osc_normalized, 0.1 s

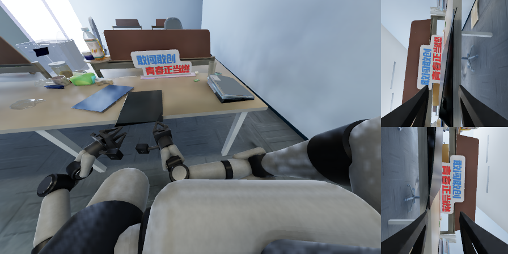R 410 210 27, 89 46 1, -1 0 100, 37. L 385 372 20, 87 -49 -2, -5 -5 -100, 37. Base. Camera 64 62 383, 69 0 -72, 0 -100 0

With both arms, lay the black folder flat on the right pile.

[-0.005, 0.047, 0.001, 0.004, 0.000, 0.002, 0.15, -0.005, 0.041, 0.003, 0.012, -0.002, -0.012, 0.00, 0.000, 0.000, 0.000]
